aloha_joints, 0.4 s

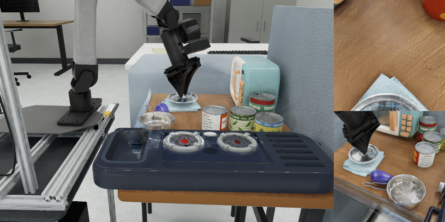R joints 29 97 58 -38 26 66, 298 120 44, 39 -28 -87, -64 -77 -4, 14. Camera 307 -750 329, -6 93 -37, 100 7 0
[0.503, 1.688, 1.011, -0.658, 0.456, 1.150, 0.19]

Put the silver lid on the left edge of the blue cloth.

[0.501, 1.672, 1.011, -0.658, 0.456, 1.150, 0.00]
